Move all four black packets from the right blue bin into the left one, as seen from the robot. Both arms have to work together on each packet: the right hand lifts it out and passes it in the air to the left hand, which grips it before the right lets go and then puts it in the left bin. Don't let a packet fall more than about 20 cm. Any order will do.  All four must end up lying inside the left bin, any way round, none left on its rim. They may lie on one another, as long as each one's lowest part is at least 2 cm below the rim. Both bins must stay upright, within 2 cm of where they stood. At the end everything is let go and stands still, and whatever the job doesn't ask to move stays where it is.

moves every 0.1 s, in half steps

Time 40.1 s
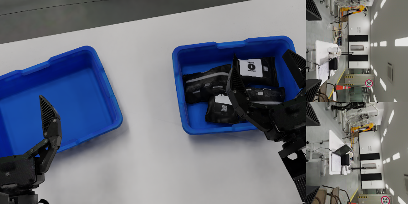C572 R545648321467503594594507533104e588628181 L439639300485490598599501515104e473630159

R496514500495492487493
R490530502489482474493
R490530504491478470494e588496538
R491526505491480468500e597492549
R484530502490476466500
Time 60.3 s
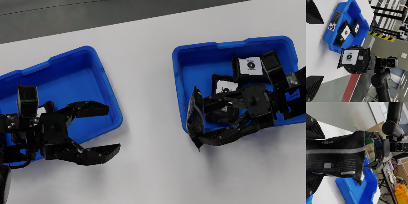C572 R520692295407531479491537593066e600622242 L486685293594529519529465411095e434621212

R459494483494506519490 L537494489499498482500
R465494486495504517490 L532496491500498485500
R463490489494506519490 L535490493499498480500
R457492484492506518490 L541492489499500480500
R475492492497504512490 L523498492500500489500
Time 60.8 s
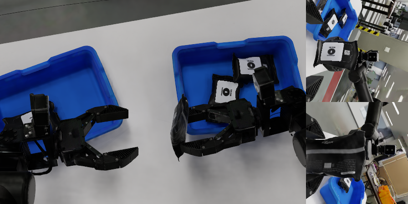C572 R511691290403515482489540591066e590625241 L495682292597514520524461411095e441624213

R480494496498502510490 L516498493499500491500
R480492496497502512490 L518496494498500488500
R477492497496504509490 L521496496500500489500
R480492501497504507490 L516496498501498492500
R485492500499502508490e465492516 L513494499500498494500
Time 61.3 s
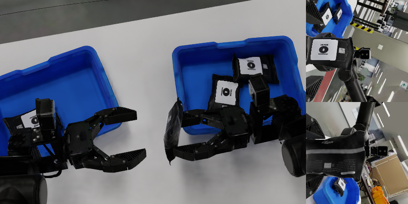C572 R507690288401506484488542590066e583626242 L499681291598506520521459411095e446626214

R484492498499502508490 L513496495499500493500
R482494501499502508490 L515498495499500493500
R484494498497502507490e465490516 L514498497499500493500
R487494505 L507498499
R495494507
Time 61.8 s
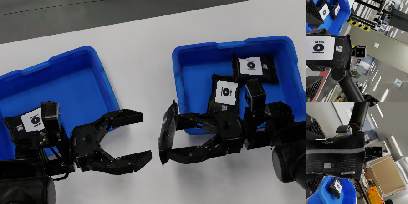C572 R504689287401502486488543589065e575624245 L502681290598502520519457412095e448626215

R500496506
R498496506
R498496504
R498496504
R498498504
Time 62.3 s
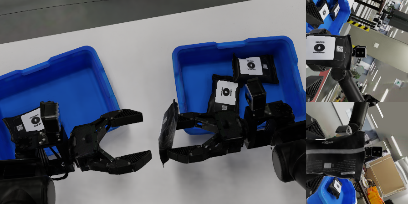C572 R504689287401502486488543590065e575624245 L502681290598501520519457412095e448626215

hold
hold
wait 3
L518500503
L536500506
L548500505
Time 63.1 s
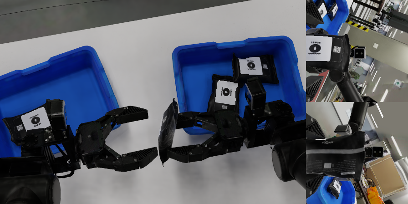C572 R504689287401502486488543590065e575624245 L506680291598501521519458412095e449627215

L549504503
L542504502500502500460
L538502503500502500460
L519502501499500502460
L510500498500502500460
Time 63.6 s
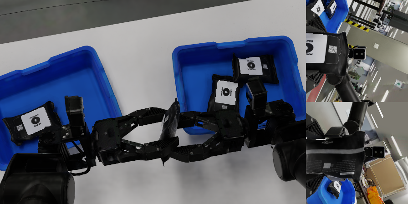C572 R504689288401502486488543590065e575624245 L512681293598502521520457412065e452627216

L510500496500502500460
L510500496500502500460
L510498496500502500460
L509498495
R496500498500500500531 L509498495e492496503
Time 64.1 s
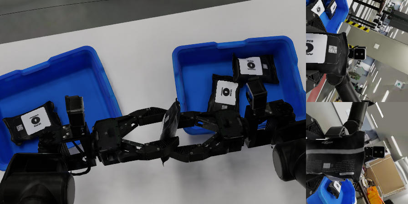C572 R504689288401502486488543590065e575624245 L513681293598502521520457412065e452627216

R496500498500500500531 L509498495e491496505
R526500504500500500527 L485500489
R559500509499500497512 L451500493
R563506521493512486500e632524431 L436508502500496511490
R548510526488524478500e665526404 L442512511500496522490
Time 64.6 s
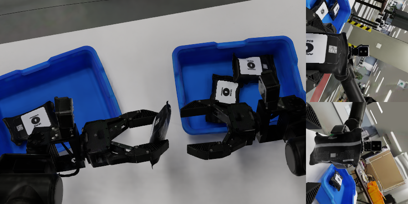C572 R511689292401503490492544589096e582625244 L507681291598504520520458411065e448626215

R540510503484524472500e666512397 L451512514501500529490
R538514492479524467500e639496415 L459514516500502530490
R535512495480524470500e603486439 L462512519500500530490
R531506504485522474500 L462510519500500530490
R530508512485524474500 L461510516500502530490
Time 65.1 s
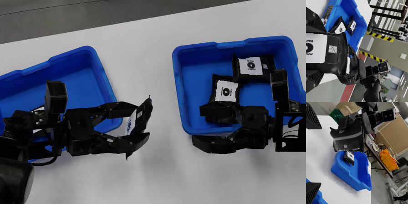C572 R518692297405529511526555579096e610624227 L496685296593531520530465411065e435622212

R529506519486524477500 L462510519500502530490
R529508519486524477500 L462512519500500532490
R530508521485524474500 L463512515500500532490
R528504520485524474500 L464512513500502530490
R529504525487524475500 L466512514500502530490
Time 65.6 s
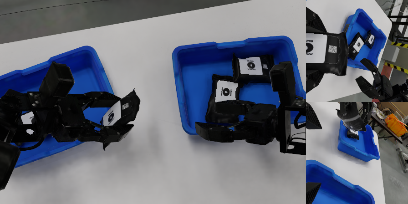C572 R526695303421555527559555559096e617622223 L485689302578559519539478411065e427615214

R527506524486524477500 L463512515500502532490
R527504524486526477500 L463512515500502530490
R524504525486526477500 L466514514500502530490
R524504525484526476500 L465518512498502532490
R523502529486526477500 L465516512498502532490
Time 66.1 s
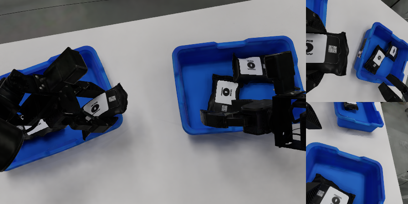C572 R533699309444576534582545535096e612624224 L475692307557580519543490410065e425611218

R521498533488526478500 L464516513500502530490
R521502528486526477500 L468516510500502530490
R523504529486526477500 L468518510498502532490
R522504531486526477500 L468518510498502532490
R520504530483526478500 L468518510498502532490
